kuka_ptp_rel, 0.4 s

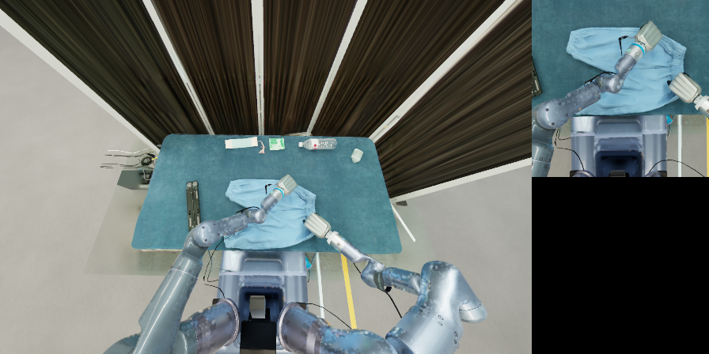R joints 28 -74 -5 -87 -103 54 -37, 294 -241 31, 0 -1 -100, 53 85 0, 0, tips -13 99 106, -30 105 132, -33 76 90, -45 76 72, -61 78 61. L joints -90 -116 -24 -44 23 24 68, 469 -113 33, 0 0 -100, 65 -76 0, 0, tips -7 97 106, 9 107 133, 18 76 89, 32 78 74, 50 79 67. Camera 227 -7 858, 36 1 -93, 3 -100 0

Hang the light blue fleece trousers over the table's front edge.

R: PTP_REL {A1 -0.33, A2 -3.28, A3 -0.37, A4 4.27, A5 -0.58, A6 0.67, A7 1.01}
L: PTP_REL {A1 0.65, A2 -4.01, A3 -1.96, A4 6.28, A5 6.70, A6 -2.58, A7 -3.80}
